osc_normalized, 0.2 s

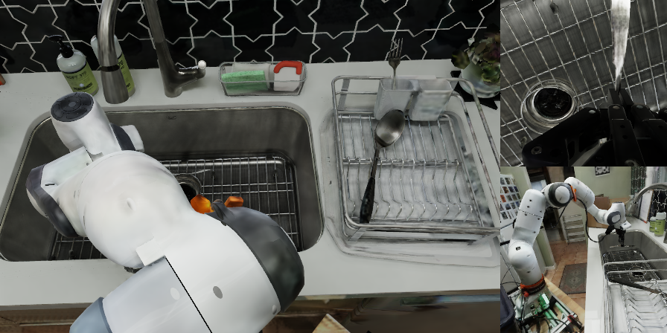R 692 -141 -41, 14 0 -99, 92 38 13, 5. Camera 138 -32 778, 37 -38 -85, -74 -67 -2

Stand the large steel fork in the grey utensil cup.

[-0.149, -0.089, 0.179, -0.042, -0.017, 0.019, 1.00]
